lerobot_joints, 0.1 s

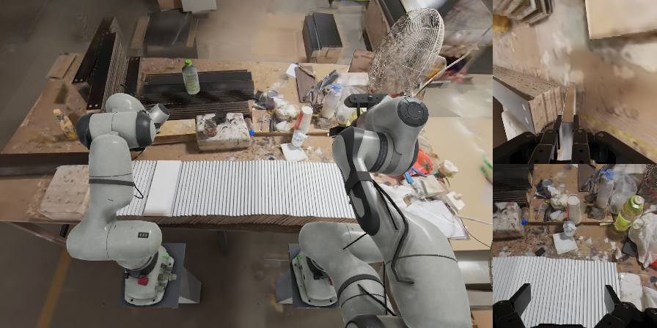R joints -4 -63 -7 -160 -2 126 -10, 351 -388 538, 49 0 -87, 1 -100 0, 88. L joints 2 53 8 -95 51 124 -35, 569 583 90, -23 70 -68, -6 -71 -70, 15. Camera -191 -33 1255, 51 -1 -86, 0 -100 2
{"right_j1.pos": -3.5, "right_j2.pos": -62.8, "right_j3.pos": -7.4, "right_j4.pos": -159.8, "right_j5.pos": -2.0, "right_j6.pos": 125.7, "right_j7.pos": -10.0, "right_grip.pos": 100, "left_j1.pos": 2.0, "left_j2.pos": 53.5, "left_j3.pos": 8.1, "left_j4.pos": -95.3, "left_j5.pos": 51.3, "left_j6.pos": 124.2, "left_j7.pos": -34.9, "left_grip.pos": 17}

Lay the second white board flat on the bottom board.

{"right_j1.pos": -3.5, "right_j2.pos": -62.8, "right_j3.pos": -7.4, "right_j4.pos": -159.8, "right_j5.pos": -2.0, "right_j6.pos": 125.7, "right_j7.pos": -10.0, "right_grip.pos": 100, "left_j1.pos": 3.9, "left_j2.pos": 57.4, "left_j3.pos": 6.1, "left_j4.pos": -85.9, "left_j5.pos": 47.0, "left_j6.pos": 121.3, "left_j7.pos": -28.7, "left_grip.pos": 0}
